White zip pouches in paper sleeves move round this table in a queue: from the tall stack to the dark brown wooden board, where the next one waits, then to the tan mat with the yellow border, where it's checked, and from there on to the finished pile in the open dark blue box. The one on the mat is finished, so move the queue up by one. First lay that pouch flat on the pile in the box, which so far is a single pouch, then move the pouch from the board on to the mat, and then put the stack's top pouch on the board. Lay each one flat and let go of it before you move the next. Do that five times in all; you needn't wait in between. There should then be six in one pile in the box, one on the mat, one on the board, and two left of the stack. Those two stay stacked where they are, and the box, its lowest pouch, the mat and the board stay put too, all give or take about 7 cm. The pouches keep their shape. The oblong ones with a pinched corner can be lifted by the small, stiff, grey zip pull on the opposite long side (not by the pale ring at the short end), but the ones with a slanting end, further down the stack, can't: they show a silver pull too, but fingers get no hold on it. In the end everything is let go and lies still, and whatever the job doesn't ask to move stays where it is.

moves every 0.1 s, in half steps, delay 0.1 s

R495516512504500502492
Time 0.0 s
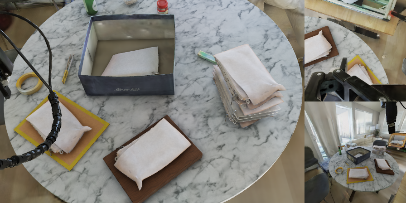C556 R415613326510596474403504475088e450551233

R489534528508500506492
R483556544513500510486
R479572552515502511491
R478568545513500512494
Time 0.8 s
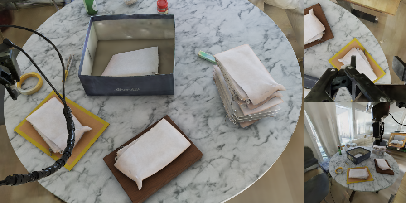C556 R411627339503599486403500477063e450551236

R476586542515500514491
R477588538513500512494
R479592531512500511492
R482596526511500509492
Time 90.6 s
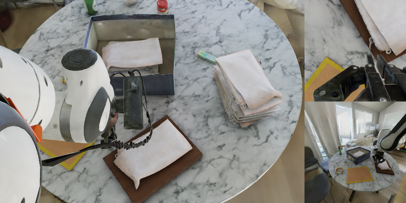C556 R455698350500600501505501400014e448549269

R502538506
R502534506
R502526506
R504524507
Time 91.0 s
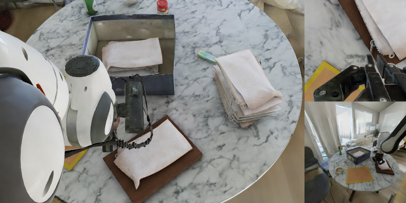C556 R455703350500600500505500400014e451550274

R505524506
R507520508
R505522506
R507522508
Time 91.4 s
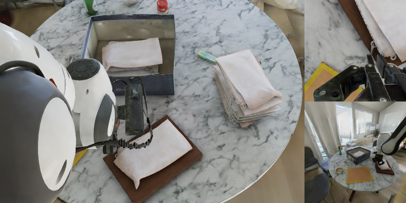C556 R455705350500600500505500400014e453551277

R507518508
R507514508
R508510509
R508508509
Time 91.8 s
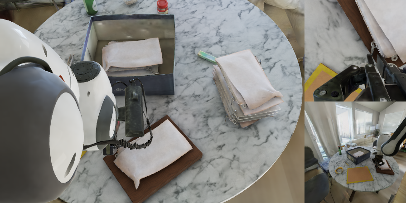C556 R455707350500600500505500400014e454552278

R508508509
R508508509
R504506507
R501504504
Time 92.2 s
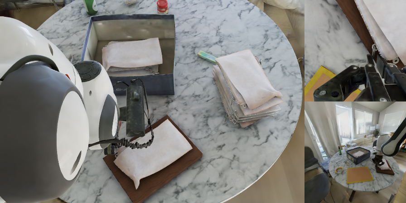C556 R456707350501600500504500400014e455552279

hold
hold
hold
hold
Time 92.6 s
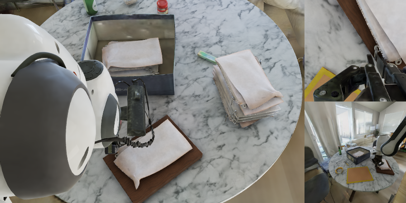C556 R456708351500600500503500400014e456552281

hold
R500498500500500500486
R500498500500500500486
R500498500500500500489
hold
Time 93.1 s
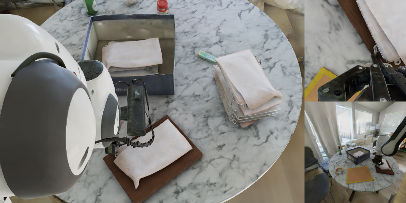C556 R456708351500600500503500400001e456552280

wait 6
R500486500
R499476498
R500452497
R499432493
R499412493
